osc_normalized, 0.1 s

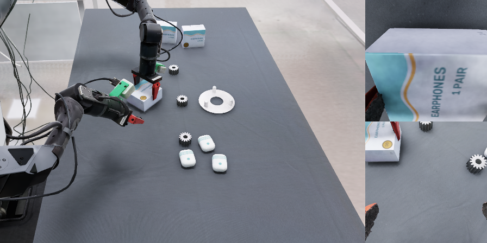R 327 -210 144, 51 49 -71, 69 -73 0, 99. L 385 13 41, -12 -12 -99, 69 -72 1, 88. Camera 369 -921 820, 12 70 -71, 99 -14 4

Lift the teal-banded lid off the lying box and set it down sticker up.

[-0.013, 0.085, -0.027, 0.031, -0.005, 0.021, -0.99, -0.001, -0.002, 0.096, 0.000, 0.000, 0.000, -0.64]
